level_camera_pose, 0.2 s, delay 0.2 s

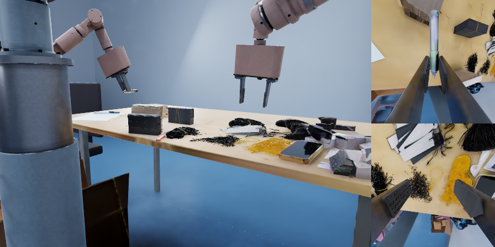R 230 76 853, -2 99 15, 83 10 -56, 74. L -282 51 1206, 38 92 1, 84 -34 -42, 15. Camera 216, 0 18 98, 100 0 0
R557519463498599515583510444074 L429513552538592501584466458015

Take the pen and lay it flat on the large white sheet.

R570535449502600505583501444081 L405521567519597513592487464009
